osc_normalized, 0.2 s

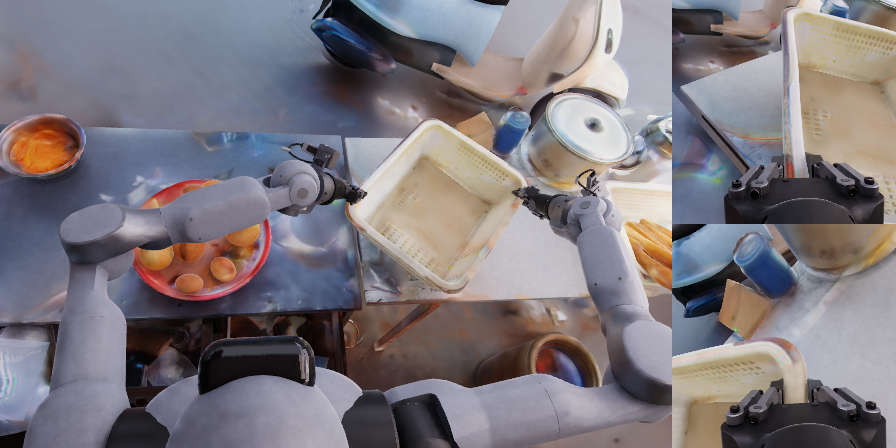R 559 -696 225, 67 -6 -74, -56 -69 -46, 24. L 570 -263 220, 37 -66 -65, -68 -67 29, 24. Camera -6 0 1096, 47 -18 -86, -10 -98 16

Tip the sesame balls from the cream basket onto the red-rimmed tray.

[0.003, -0.035, -0.067, 0.009, 0.041, -0.010, 1.00, 0.003, -0.037, -0.044, 0.016, 0.037, -0.006, 1.00]
